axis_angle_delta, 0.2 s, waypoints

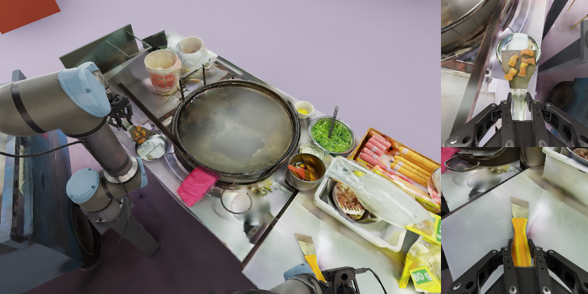R 347 -471 19, 32 40 -86, 78 -62 0, 40. L 296 532 46, 5 -28 -96, -99 -15 -1, 36. Camera 53 -290 938, 42 38 -83, 67 -74 0

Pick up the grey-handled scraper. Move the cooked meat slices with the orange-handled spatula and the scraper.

right position: 0.0 0.0 0.0; rotation: 0.86 0.43 0.27 0.1; gripper: 0.1
left position: 0.0 -0.1 -0.2; rotation: -0.94 0.24 -0.26 0.2; gripper: 0.0
